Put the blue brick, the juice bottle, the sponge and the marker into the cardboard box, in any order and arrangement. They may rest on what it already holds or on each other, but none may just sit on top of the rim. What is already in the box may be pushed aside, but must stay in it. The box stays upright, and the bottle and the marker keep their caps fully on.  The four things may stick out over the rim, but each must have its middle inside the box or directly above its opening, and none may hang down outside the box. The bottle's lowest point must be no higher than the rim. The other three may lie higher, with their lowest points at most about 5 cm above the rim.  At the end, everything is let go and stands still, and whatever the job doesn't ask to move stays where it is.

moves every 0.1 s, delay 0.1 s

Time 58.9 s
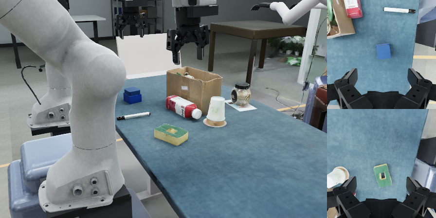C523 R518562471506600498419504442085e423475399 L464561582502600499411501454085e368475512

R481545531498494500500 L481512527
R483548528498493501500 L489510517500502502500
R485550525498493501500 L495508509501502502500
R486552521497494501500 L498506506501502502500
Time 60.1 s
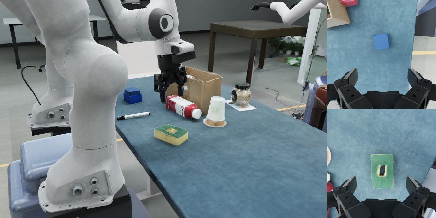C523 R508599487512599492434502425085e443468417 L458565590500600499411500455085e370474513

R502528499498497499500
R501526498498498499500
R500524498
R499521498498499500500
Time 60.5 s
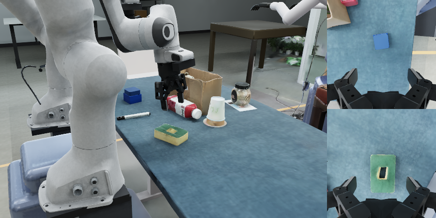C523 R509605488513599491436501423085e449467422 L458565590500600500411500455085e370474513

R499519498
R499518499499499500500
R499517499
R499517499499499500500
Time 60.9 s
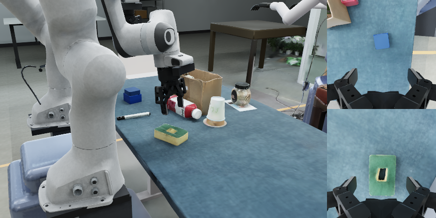C523 R509609488514599490437501422085e452468425 L458564590500600500411500455085e370474513

R498515499
R498512499
R499509499
R500507500
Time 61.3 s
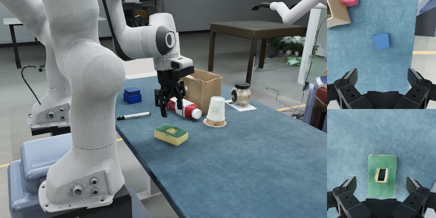C523 R509611488514599490438500422085e454468426 L458564590500600500411500455085e370474513

R500506500
R500506500
R499506500
R499505500
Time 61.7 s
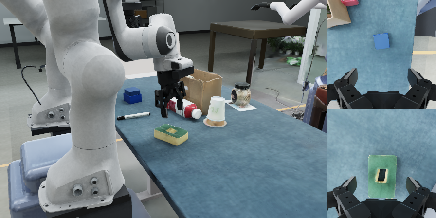C523 R509612488514598489438500422085e455468427 L458564590500600500411500455085e370474513

R500503500
hold
hold
hold
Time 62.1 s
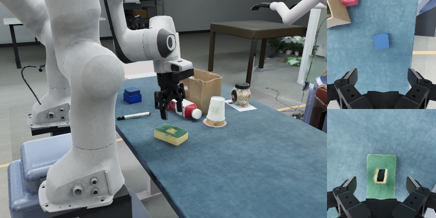C523 R508613487513599489438500422085e456468427 L458564590500600500411500455085e370474513

hold
hold
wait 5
R501514497
R503525496500501500500
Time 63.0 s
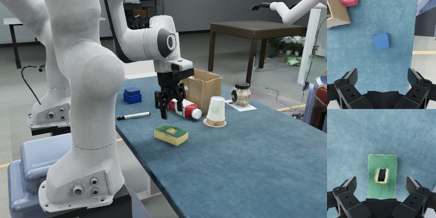C523 R509613488514598489438500422085e457468428 L458564590500600500411500455085e370474513

R502534496500502501500
R499531498501503503500
R497530500501502504500
R499525502501501503500
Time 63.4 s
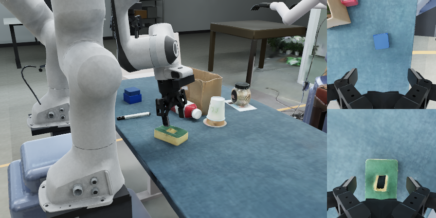C523 R510620486516598488437501422085e464469431 L458564590500600500411500455085e370474513

R501522503
R502519502
R502517502
R503515501
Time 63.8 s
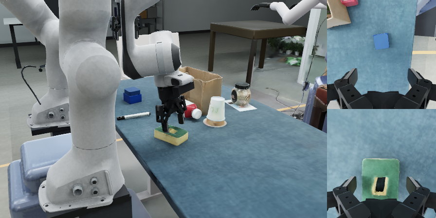C523 R510625485515598488437501422085e472471434 L458564590500600500411500455085e370474513

R502514501
R502514501
R501514501
R500511502
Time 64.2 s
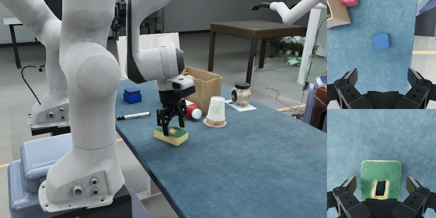C523 R511628485515598489437501422085e477472435 L458564590500600500411500455085e370474513

R499508503
R499505503
R499503503
R500503503
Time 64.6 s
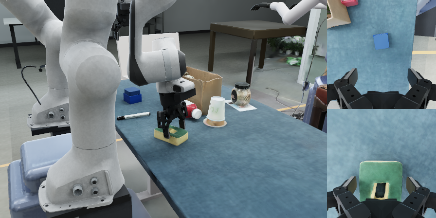C523 R511630485514598489437500423085e479473436 L458564590500600500411500455085e370474513

R499503503
R499503502
R499503502
R499502501
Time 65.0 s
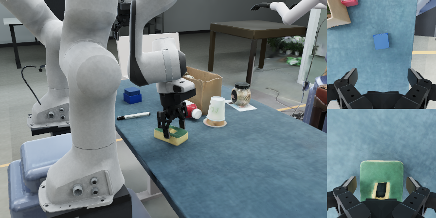C523 R511630485514598489437500423085e480474436 L458564590500600500411500455085e370474513

hold
hold
hold
hold
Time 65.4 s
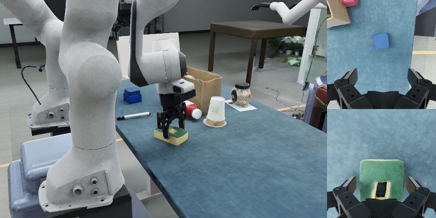C523 R511631486513598489437500423085e480474437 L458564590500600500411500455085e370474513

hold
R501499500500501500460
R501499500500501500460
R500499500500501500460
R500499499500500500460
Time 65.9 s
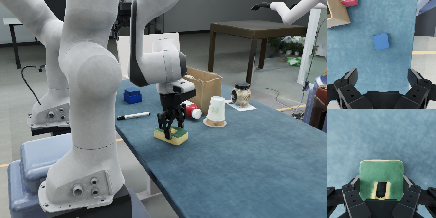C523 R511631486513599489436500423062e480474437 L458564590500600500411500455085e370474513

R500499499500500500460
R500499499500500500460
R500499499500500500460
hold
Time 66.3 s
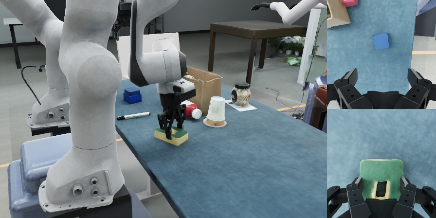C523 R511631486513599489436500423057e480474437 L458564590500600500411500455085e370474513

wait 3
R500477499499496501490
R500455499498492501490
R502434501497484501490
R505419498495478499490
R506414499495474497490
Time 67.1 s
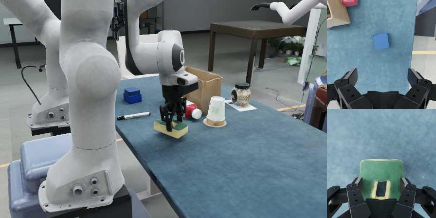C523 R511622489508599489443496418057e471471433 L458564590500600500411500455085e370474513

R506416503495473498490
R507422514496474500490
R510430524496474502490
R515440536496474505490
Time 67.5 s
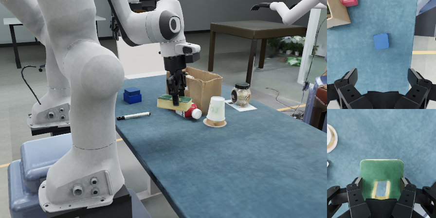C523 R515598492514598487466492406057e450467424 L458564590500600500411500455085e370474513

R518449544495474506490
R518463546495477507490
R518475547495479507490
R519485545495481507490
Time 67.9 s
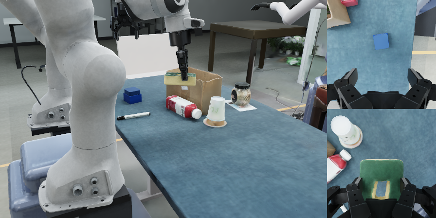C523 R520581503515598488490489401057e449468422 L458564590500600500411500455085e370474513

R521493545494481506490
R522496546494481506490
R523497547494481505490
R523499548494481505490
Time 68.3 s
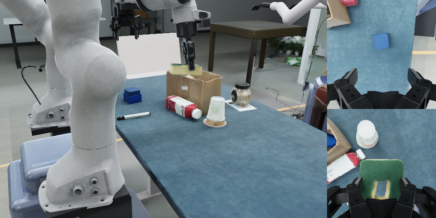C523 R526576515513598487508486401057e459468429 L458564590500600500411500455085e370474513

R523500549494481505490
R522501549494481505490
R523502550495481504490
R523503551495480504490
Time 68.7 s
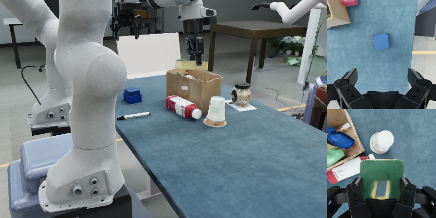C523 R532575528512598486526483405057e471472438 L458564590500600500411500455085e370474513

R523504550495481504490
R523505550495481504490
R523505549495481504490
R522505547495482504490
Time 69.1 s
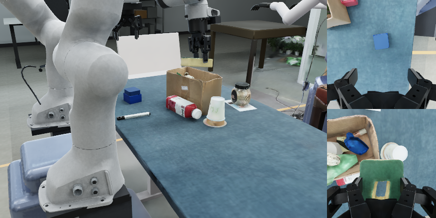C523 R538576541511598485543481412057e482478447 L458564590500600500411500455085e370474513

R517504537496486503490
R515507532497489503490
R513508526497490502490
R511507522497491501490
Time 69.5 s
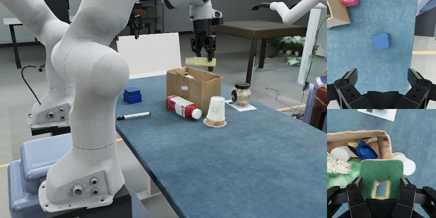C523 R543578551510598484554481418057e489486455 L458564590500600500411500455085e370474513

R509506519497492501490
R508505517497493500490
R507504514498494500490
R507503513498494500490
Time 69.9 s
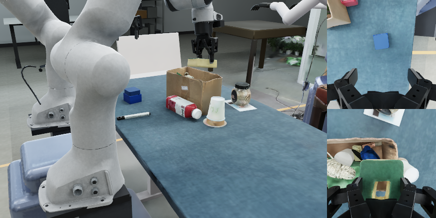C523 R545581556510598483559481421057e492491459 L458564590500600500411500455085e370474513

R507502511498494500490
R507502511498494500490
R507502510498495500490
R505501507498496500490
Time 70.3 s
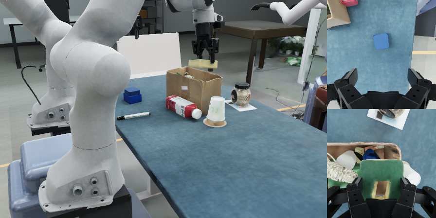C523 R546582558509598484561481423057e494493461 L458564590500600500411500455085e370474513

R504500505498497499490
R504499504498497499490
R503498503498497499490
R503497502498497499490
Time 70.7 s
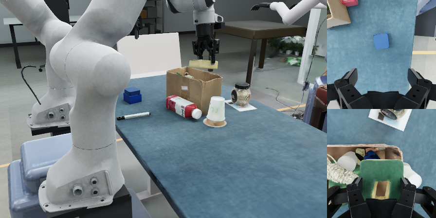C523 R547583559509598483562481424057e494495462 L458564590500600500411500455085e370474513

R502498502498498499490
R502499502
hold
hold
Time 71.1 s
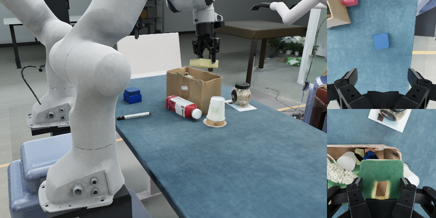C523 R547582560510598482563479425057e494495463 L458564590500600500411500455085e370474513

hold
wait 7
R499514499
R500529499
R500532499
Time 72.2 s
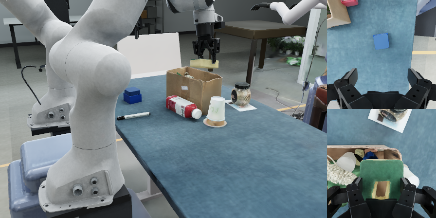C523 R547583560510598481564479426057e495496464 L458564590500600500411500455085e370474513

R500540500501499500490
R500541501
R500538501
R499527500
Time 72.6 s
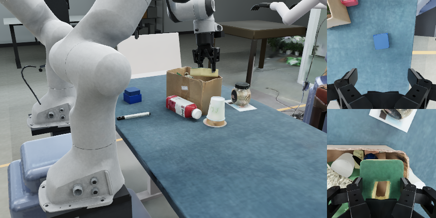C523 R548593560510598481565479427057e497499465 L458564590500600500411500455085e370474513

R499522500
R499518500
R499517500
R499517500
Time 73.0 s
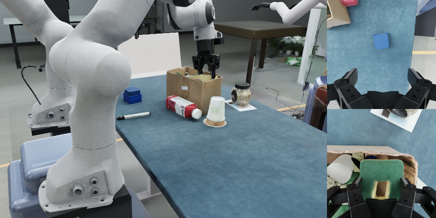C523 R548600560509598481566480428057e498501466 L458564590500600500411500455085e370474513

R499517501
R499516501
R500516501
R500515501
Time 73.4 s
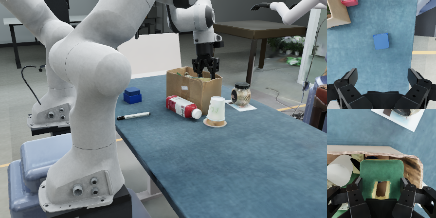C523 R548603560509598481566479428057e498502467 L458564590500600500411500455085e370474513

R500514501502502498490
R500511501502502498490
R500508501502502498490
R500506501502502498490
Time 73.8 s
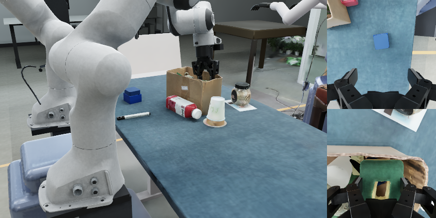C523 R548606560509598481566479428057e499503467 L458564590500600500411500455085e370474513

R500505501502502498490
R500505501502502498490
R499504500
R499502500
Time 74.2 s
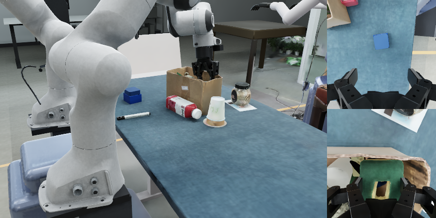C523 R548607560510598482565479427057e499503467 L458564590500600500411500455085e370474513

hold
R500498499
R500497498
R500497498
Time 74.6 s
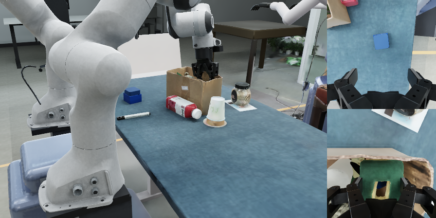C523 R548608560511598482565480427057e499503467 L458564590500600500411500455085e370474513

R500497498
R500497498
R499497498
R499498499
R499498499
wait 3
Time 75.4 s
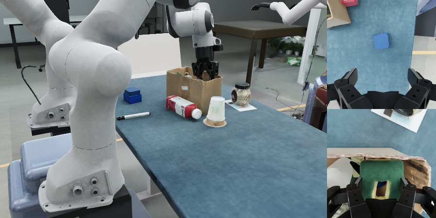C523 R548607560511598482565479427057e498503467 L458564590500600500411500455085e370474513

hold
hold
R500501500500500501519
R500501500500500501519
R500501500500500501519
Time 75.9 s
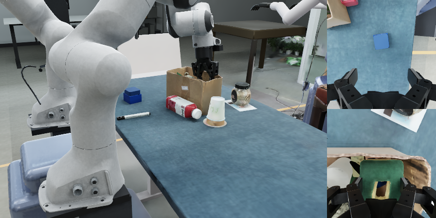C523 R548607560511598482565479427060e498503467 L458564590500600500411500455085e370474513

R500501500500500501513
hold
hold
hold
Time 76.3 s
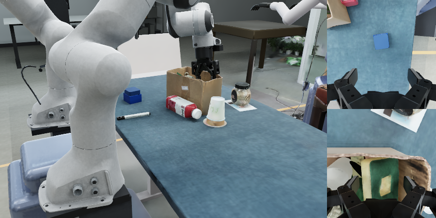C523 R548607560511598482565479427076e498503467 L458564590500600500411500455085e370474513

hold
hold
hold
hold
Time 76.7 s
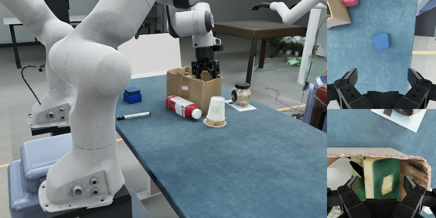C523 R548607560511598482565479427076e498503467 L458564590500600500411500455085e370474513

R499477500
R499453500
R498435499500497501500
R497424499502494501500
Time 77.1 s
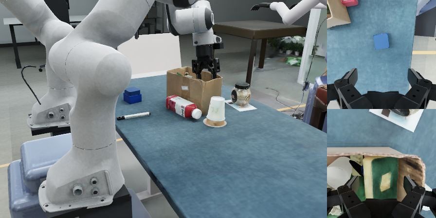C523 R548602560511598481564478427076e498501466 L458564590500600500411500455085e370474513

R491438489503487501500
R486457478504481501500
R480478467504476501500
R477491459504474500500
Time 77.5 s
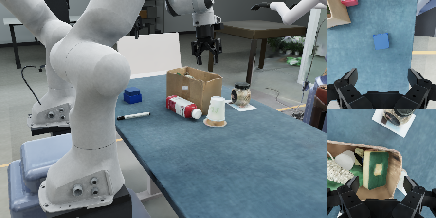C523 R548583558514598486573480435076e493492460 L458564590500600500411500455085e370474513

R475496455504474499500
R473496453503474498500
R473495453503474497500
R473494454503473496500
